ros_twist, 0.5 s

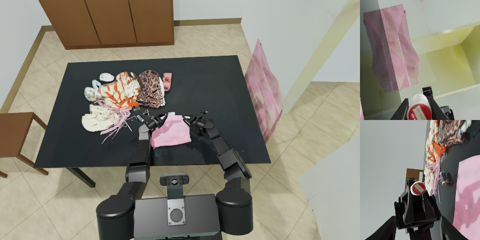R 598 -79 128, 53 84 -7, 8 -13 -99, 42. L 637 29 122, 55 -82 15, -26 0 97, 19. Camera -121 -8 1211, 55 -3 -84, -7 -100 0

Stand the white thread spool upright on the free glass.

right_twist: {linear: {x: 0.007, y: 0.035, z: 0.000}, angular: {x: 0.15, y: -0.05, z: -0.05}}
right_gripper: {position: 0.046}
left_twist: {linear: {x: 0.000, y: 0.000, z: 0.000}, angular: {x: 0.00, y: 0.00, z: 0.00}}
left_gripper: {position: 0.012}
